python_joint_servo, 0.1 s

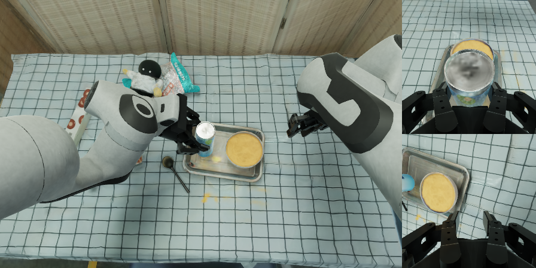R joints 24 12 -31 -123 26 125 -81, 535 -261 173, -6 27 -96, 21 -94 -28, 36. L joints 12 21 -28 -126 -61 140 79, 525 -7 131, 1 -72 -70, -100 -4 3, 50. Camera 241 -26 860, 37 4 -93, 5 -100 -2
right.servo_j([0.422, 0.208, -0.549, -2.150, 0.452, 2.177, -1.410])
right.gripper.move(0.036)
left.servo_j([0.210, 0.359, -0.488, -2.207, -1.069, 2.436, 1.381])
left.gripper.move(0.050)

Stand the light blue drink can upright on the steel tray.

left.servo_j([0.233, 0.371, -0.499, -2.190, -1.110, 2.420, 1.436])
left.gripper.move(0.010)
